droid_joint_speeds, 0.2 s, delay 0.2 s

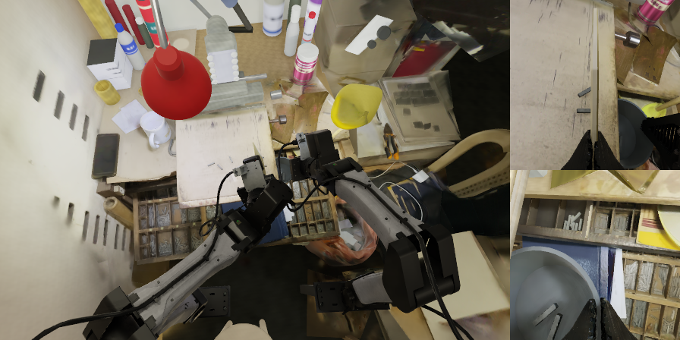R joints 17 94 62 -26 -9 7, 382 -88 94, 45 29 -84, 25 -95 -20, 6. L joints -48 76 50 -14 -35 -49, 321 23 181, 84 -9 -53, 12 -93 34, 3. Camera 50 51 842, 40 -2 -92, -4 -100 0

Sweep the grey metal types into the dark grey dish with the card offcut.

[0.02, 0.03, 0.03, -0.01, 0.01, 0.02, 1.00, 0.34, -0.20, -0.13, 0.06, 0.31, 0.26, 1.00]
